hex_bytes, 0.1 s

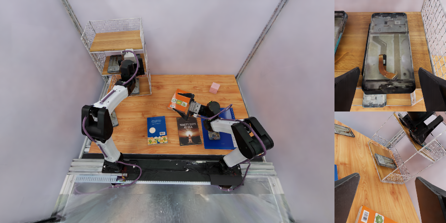R 50 622 433, -96 -17 24, 29 -64 72, 83. L -221 584 679, -10 16 98, 99 0 10, 84. Camera 864, -1 86 51, 100 1 0

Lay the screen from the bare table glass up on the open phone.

8008008008008008000008367FA7FC800800800000
